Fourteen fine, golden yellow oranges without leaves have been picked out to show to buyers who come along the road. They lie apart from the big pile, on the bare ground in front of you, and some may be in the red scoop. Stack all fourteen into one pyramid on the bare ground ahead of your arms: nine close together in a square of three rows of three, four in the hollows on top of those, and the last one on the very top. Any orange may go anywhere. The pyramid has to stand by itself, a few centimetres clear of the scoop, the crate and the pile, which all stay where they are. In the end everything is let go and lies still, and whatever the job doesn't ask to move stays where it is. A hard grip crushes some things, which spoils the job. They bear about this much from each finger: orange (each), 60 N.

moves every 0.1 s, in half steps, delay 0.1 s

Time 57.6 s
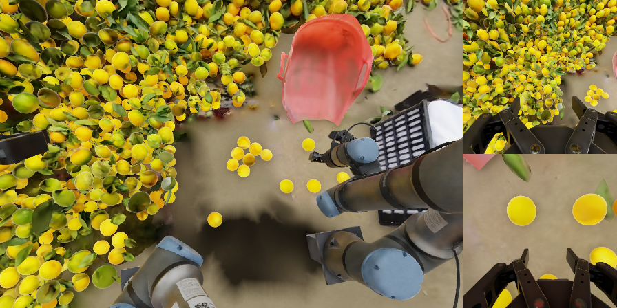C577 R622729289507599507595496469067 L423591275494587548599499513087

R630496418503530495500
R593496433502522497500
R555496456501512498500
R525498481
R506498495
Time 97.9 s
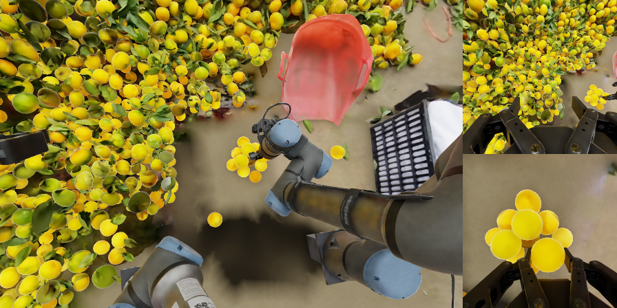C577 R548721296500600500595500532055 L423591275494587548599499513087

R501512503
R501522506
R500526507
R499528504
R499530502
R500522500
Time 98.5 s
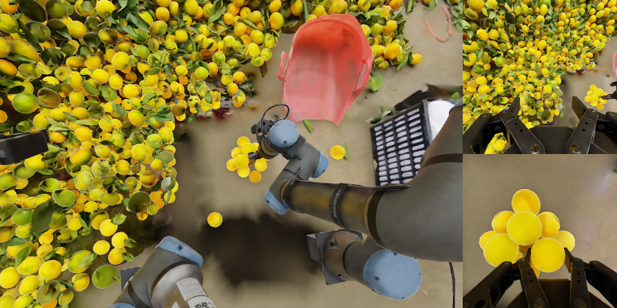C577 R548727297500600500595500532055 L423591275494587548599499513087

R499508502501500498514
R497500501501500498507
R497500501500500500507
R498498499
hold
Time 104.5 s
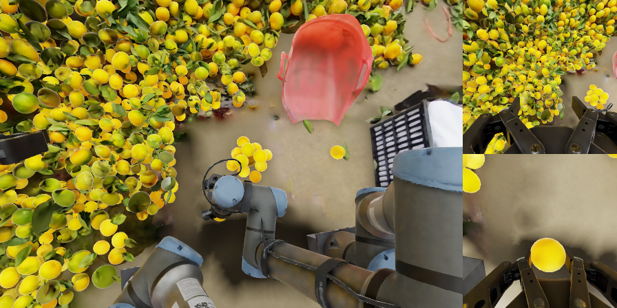C577 R507714241497598479595510531056 L423591275494587548599499513087

hold
hold
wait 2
R514502529504500501490
R554510601514502500490
R613518681524504500490
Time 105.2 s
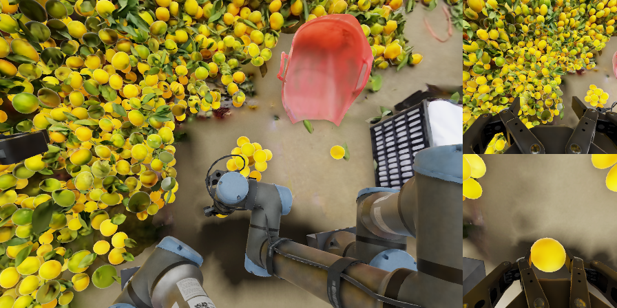C577 R509715244496598481595510530056 L423591275494587548599499513087

R661520717529506496490
R674516694527504492490
R636508631520502492490
R567502558511500495490
R517500514
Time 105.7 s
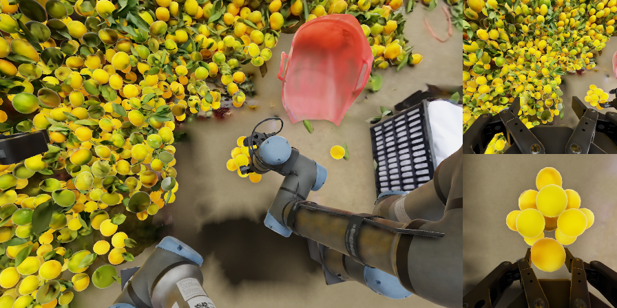C577 R540718283500600499596500529056 L423591275494587548599499513087

hold
hold
hold
R502512501
R502522504
R501532506
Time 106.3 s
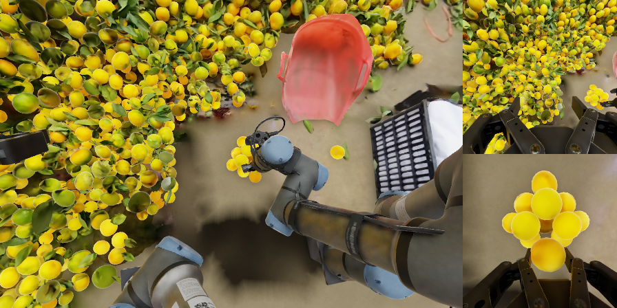C577 R541720284500600500596500529056 L423591275494587548599499513087

R501532506
R499524504
R501524503
R499526502
R500522500
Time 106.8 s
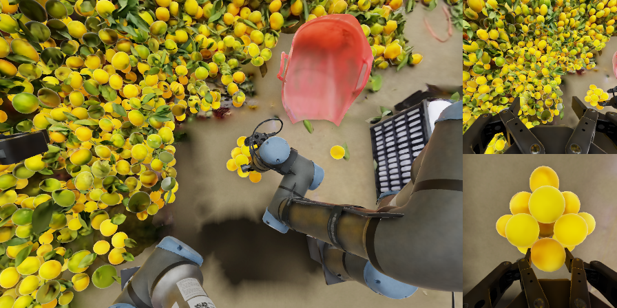C577 R541726285500600500596500529056 L423591275494587548599499513087

R500510500499500502514
R500500500499500502507
R502500501499500502507
hold
hold
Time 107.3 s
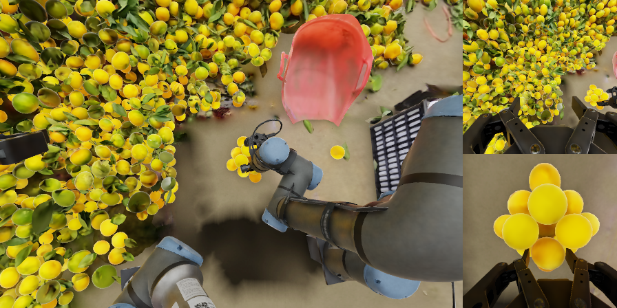C577 R541727285499600500596501529063 L423591275494587548599499513087

hold
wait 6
R500452500
R500404500
R531380490505512496514
R565396480509522494514
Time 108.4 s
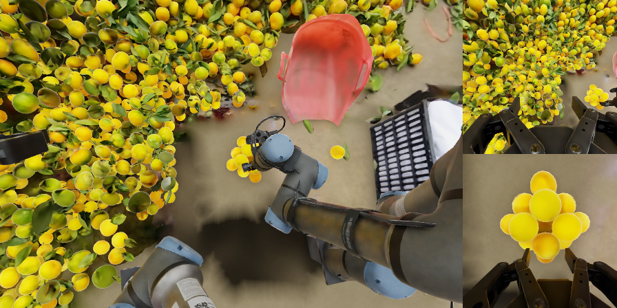C577 R543714284500600500596500527063 L423591275494587548599499513087

R556442483509518494513
R522474493504506498500
hold
hold
hold
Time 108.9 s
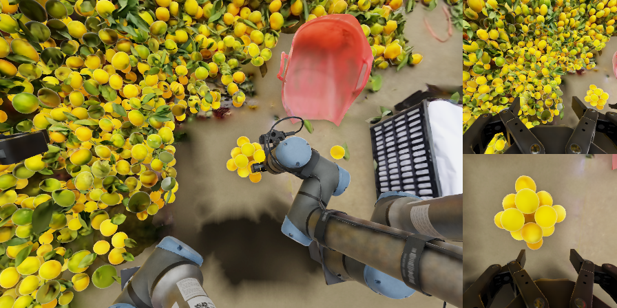C577 R550707282503600504598497520077 L423591275494587548599499513087

hold
R513506514503504499500
R555526548508516498500
R621550589516532494500
R690568612521546490500
R744570608526554487500
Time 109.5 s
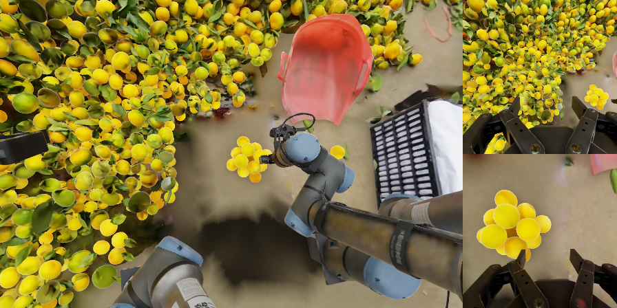C577 R568714295506599512600493503077 L423591275494587548599499513087

R779566582527560482500
R788554541525560481500
R765542504521556480500
R715526478514544483500
R636514475509528487500
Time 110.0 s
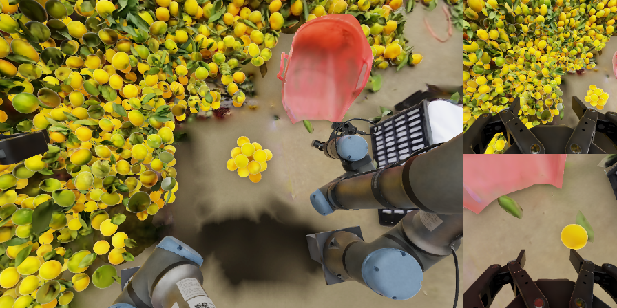C577 R623725305526594523591484461077 L423591275494587548599499513087

R562506485503512495500
R515504493
hold
hold
hold
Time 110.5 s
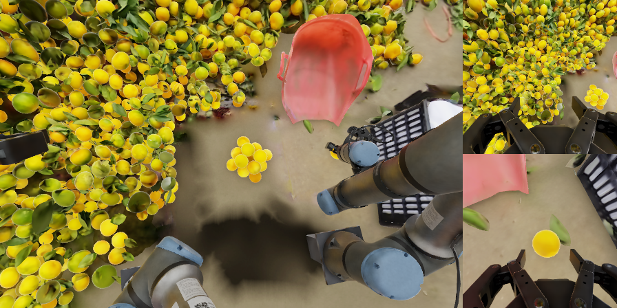C577 R635726303531592523586482452077 L423591275494587548599499513087

R504512501
R509522504
R512530508
R512530508
R510530507
R511530505
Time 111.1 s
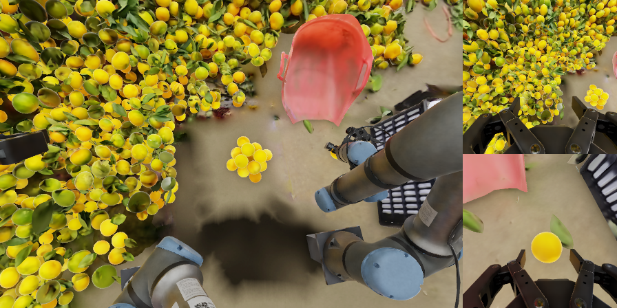C577 R637732304531592523586482453077 L423591275494587548599499513087

R511530505
R513532506
R508524506
R503512502500500500460
R500502500500500500460
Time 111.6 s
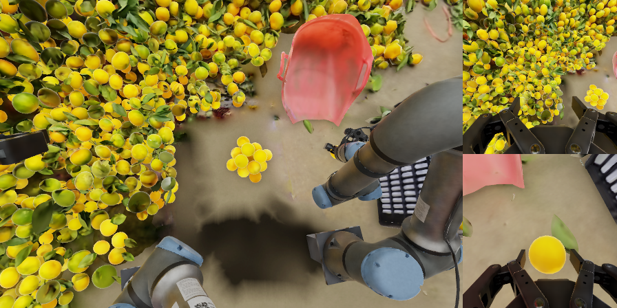C577 R639737306531592523586482453075 L423591275494587548599499513087

R500500500500500500460
R501500498500500500460
R501500498500500500460
R500500500500500500460
hold
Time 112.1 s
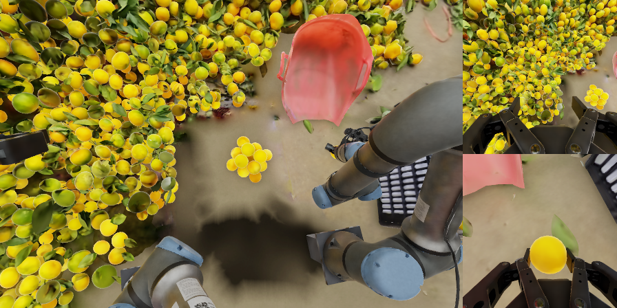C577 R639737306531592523586483452059 L423591275494587548599499513087

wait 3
R488454492
R477408484
R444384493496486502490
R421398506491470503490
R397414516488458504490
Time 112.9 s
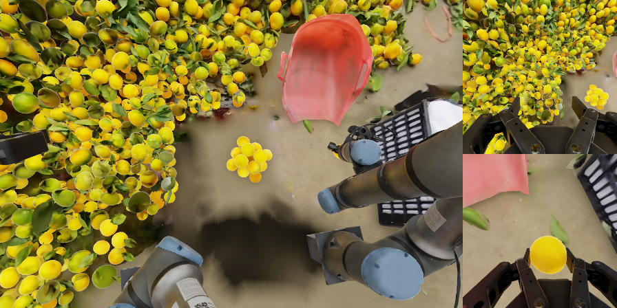C577 R633723304530593522588482457059 L423591275494587548599499513087

R391420517488458504490
R385426518488458504490
R385426518487460505490
R429454511492474504490
R471480507498490503490
